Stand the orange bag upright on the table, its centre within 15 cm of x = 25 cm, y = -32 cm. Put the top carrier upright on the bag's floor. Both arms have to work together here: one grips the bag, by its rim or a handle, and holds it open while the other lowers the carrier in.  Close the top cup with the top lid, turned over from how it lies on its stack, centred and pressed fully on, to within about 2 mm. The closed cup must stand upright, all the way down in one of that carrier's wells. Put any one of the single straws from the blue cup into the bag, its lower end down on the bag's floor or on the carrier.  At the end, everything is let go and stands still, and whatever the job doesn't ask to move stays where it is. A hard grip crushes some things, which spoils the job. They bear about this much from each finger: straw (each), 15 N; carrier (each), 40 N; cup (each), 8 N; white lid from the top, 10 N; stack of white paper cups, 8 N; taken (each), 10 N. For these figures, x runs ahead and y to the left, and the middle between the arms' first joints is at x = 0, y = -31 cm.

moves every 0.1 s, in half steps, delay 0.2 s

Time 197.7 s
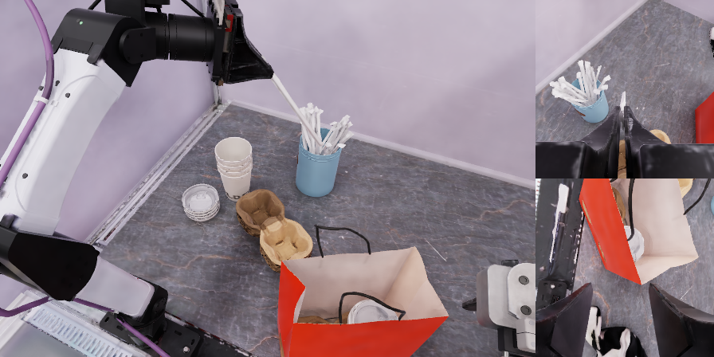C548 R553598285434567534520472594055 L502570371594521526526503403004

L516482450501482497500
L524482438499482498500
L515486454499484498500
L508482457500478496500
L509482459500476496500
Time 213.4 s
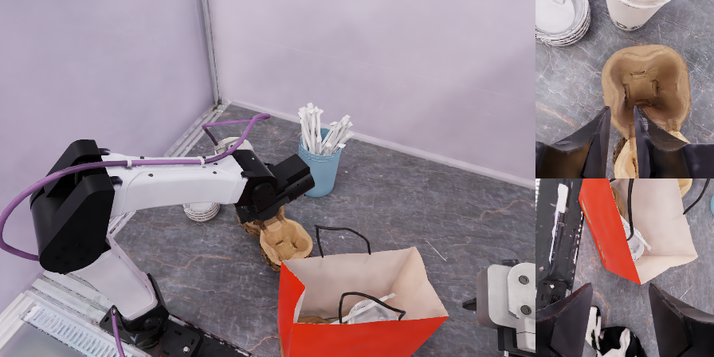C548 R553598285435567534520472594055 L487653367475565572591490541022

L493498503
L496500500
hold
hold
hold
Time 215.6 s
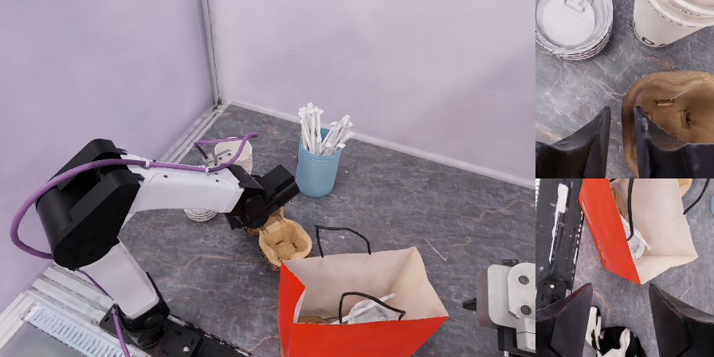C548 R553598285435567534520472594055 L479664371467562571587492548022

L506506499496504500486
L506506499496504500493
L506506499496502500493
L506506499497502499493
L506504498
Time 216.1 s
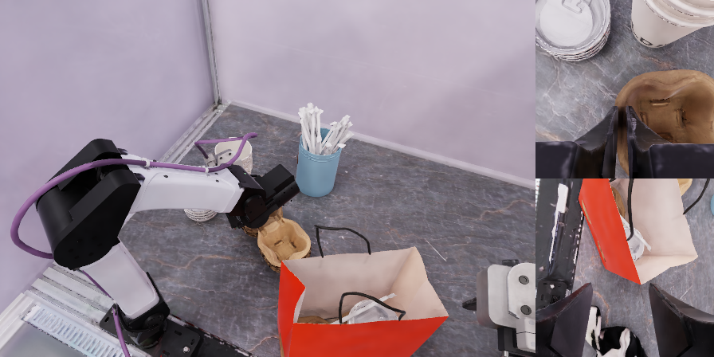C548 R553598285435567534520472594055 L480664372468562571588491547008

L504504498
L504504498
L504504498
L504504498
L504504498
L504504498
L504504498
L504504498
L504502498
hold
L506500489499502498493
L508500477500504500493
L512500467498506501493
L511500459498506501493
L508502453498508501493
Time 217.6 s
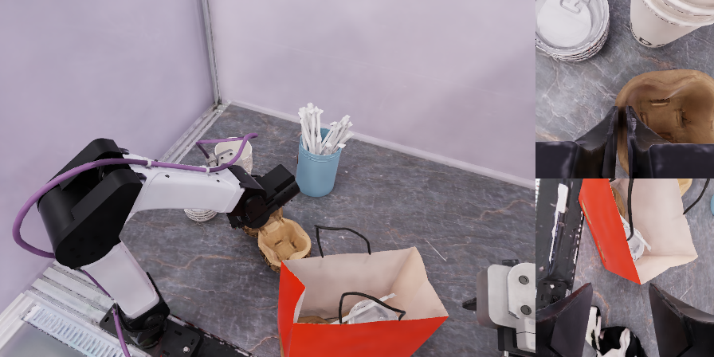C548 R553598285435567534520472594055 L480664372468562571588492547008

L503502451496506502493
L494500459497504503493
L490500456495504504493
L486500458496504506493
L486500456496506506493
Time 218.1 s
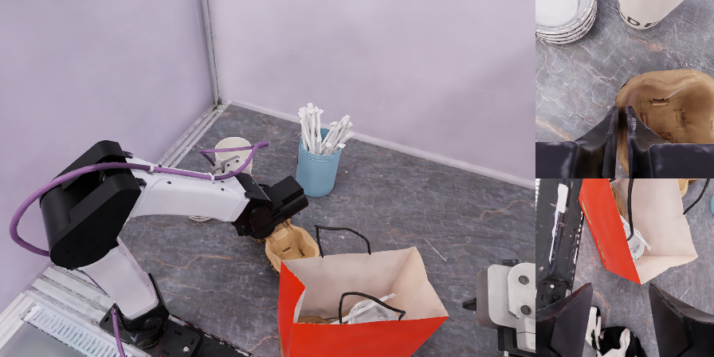C548 R553598285435567534520472594055 L485664368473562574589488543008

L484500463494504507493
L483500464494504507493
L483500464495504509493
L484500461495506509493
L484498461495506509493
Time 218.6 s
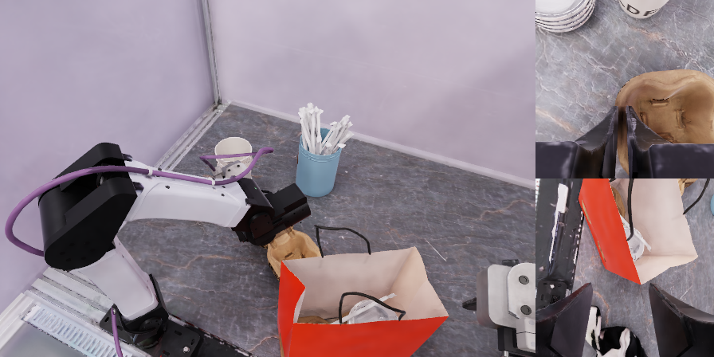C548 R553598285435567534520472594055 L486665364474562574590487542008

L480500467495504509493
L478500473495504509493
L477500477495504509493
L478500479495504509493
L478498479495504509493
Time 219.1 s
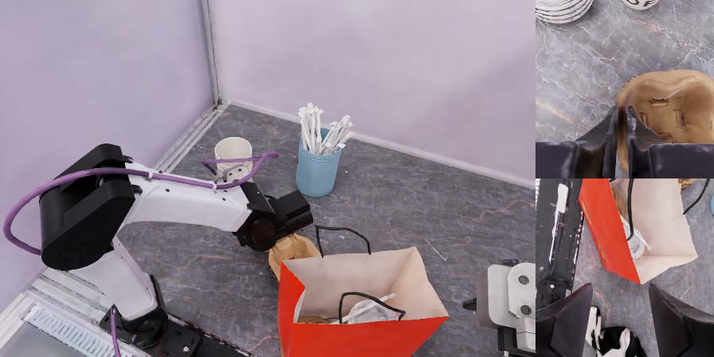C548 R553598285435567534520472594055 L487665362475562575590487541008

L478498479495504509493
L479498481495504509493
L481500486497502508493
L486500493497500508493
L490502498499500507493
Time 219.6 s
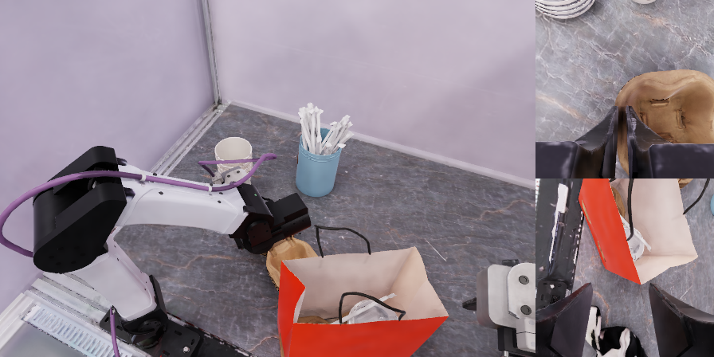C548 R553598285435567534520472594055 L486664360476563574591488540008

L491500499
L494500501
L494500501
L496500502
hold
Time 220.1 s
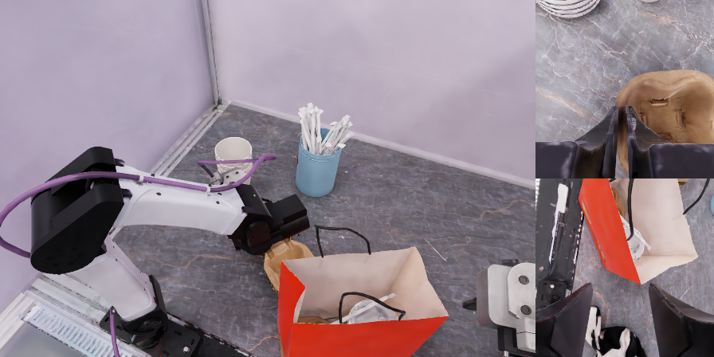C548 R553598285435567534520472594055 L485664359475563573591489540008

hold
L499500503501500502515
L499500503501500502515
L499500503501500502514
L512494508506500493500
L518492512508498488500
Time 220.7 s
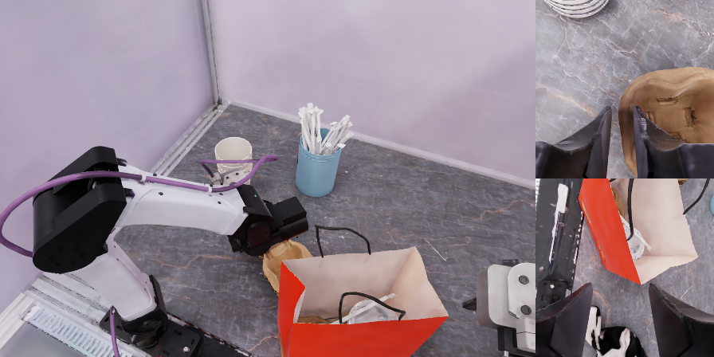C548 R553598285435567534520472594055 L482665358472564572592496539021

L518492512508498488500
L516492513508498488500
L515492509507498491500
L510494509506498493500
L506474504505498496500
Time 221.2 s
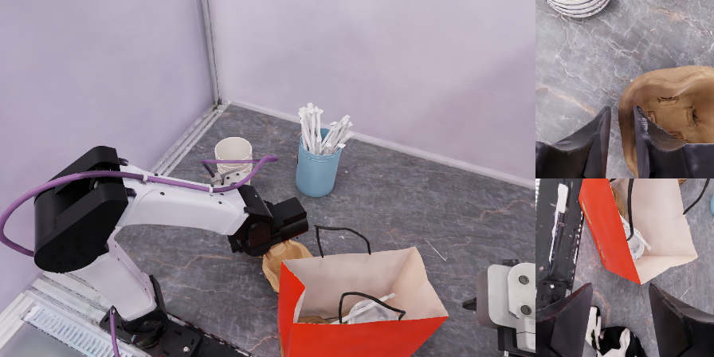C548 R553598285435567534520472594055 L483665358473564572592495539022

L502456506
L500438504
L498424505
L475408502
L449400498
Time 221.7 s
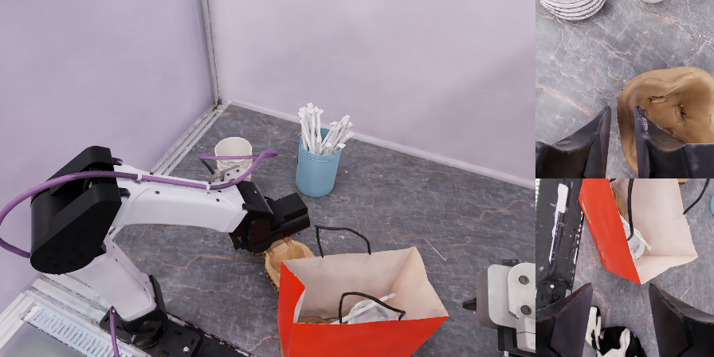C548 R553598285435567534520472594055 L484662359474564573592492539022

L426394495
L413394496499500507500
L408398493498502510500
L409404491494504511500
L435434491494504511500
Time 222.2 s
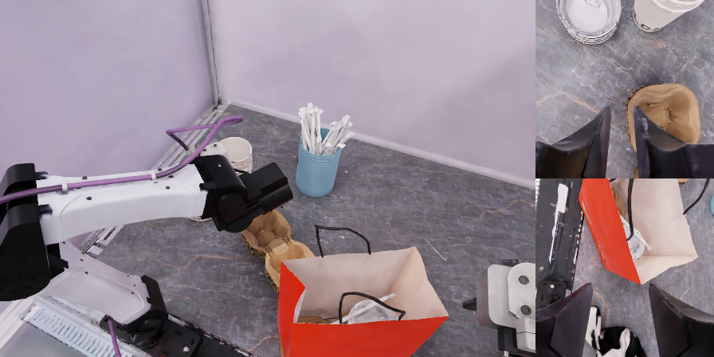C548 R553598285435567534520472594055 L476644359476562574590486541022

L461462490493506509500
L485490489491506510500
L493498494491506508500
L496498495493504505500
L498496496494502502500
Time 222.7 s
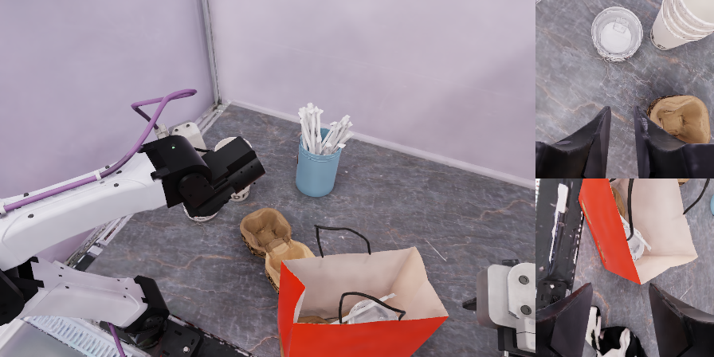C548 R553598285435567534520472594055 L466634358475562575591489540022

L501496497
L502496499
hold
hold
hold
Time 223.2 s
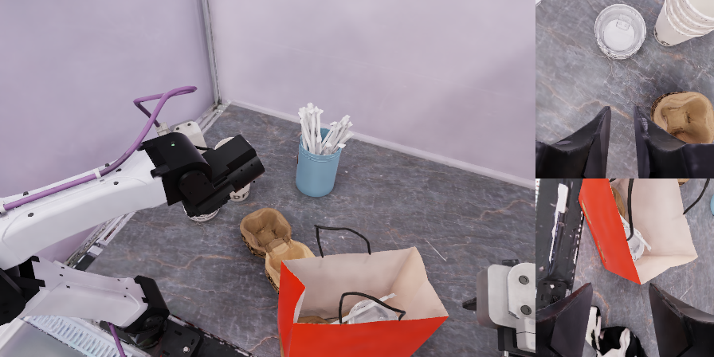C548 R553598285435567534520472594055 L466634358475563573592492539022

hold
hold
hold
hold
hold
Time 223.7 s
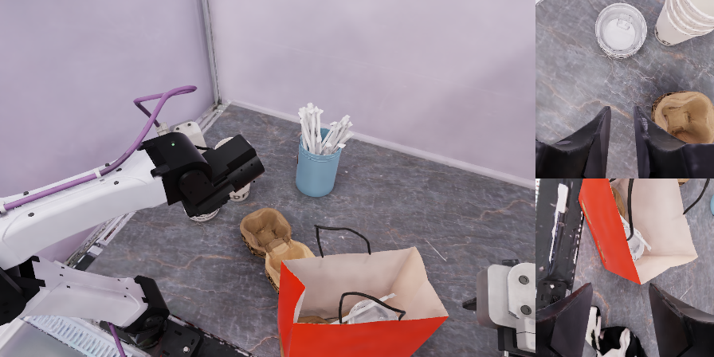C548 R553598285435567534520472594055 L466634358474563573592492539022

hold
hold
hold
hold
hold
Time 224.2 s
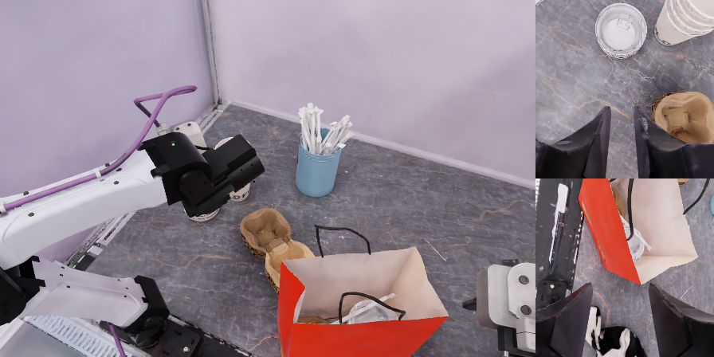C548 R553598285435567534520472594055 L466634358474563573592492539022

hold
hold
hold
hold
hold
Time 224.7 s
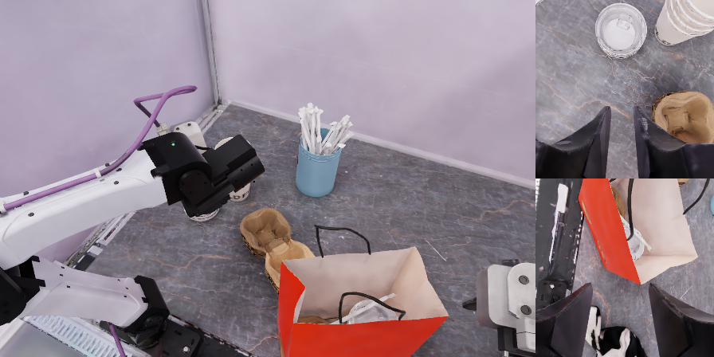C548 R553598285435567534520472594055 L466634358474563573592492539022

done
